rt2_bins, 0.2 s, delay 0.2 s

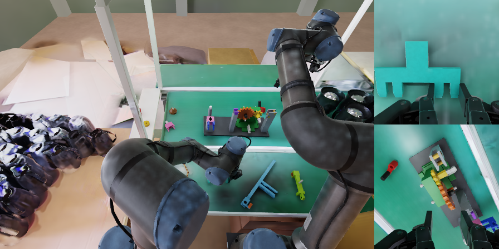R 657 -413 359, 9 17 -98, -87 49 1, 36. L 310 -172 18, -2 0 -100, 4 -100 0, 32. Camera -85 -1 914, 65 2 -76, 3 -100 -1

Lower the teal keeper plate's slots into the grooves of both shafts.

0 128 128 128 128 128 128 150 128 128 129 128 128 128 255
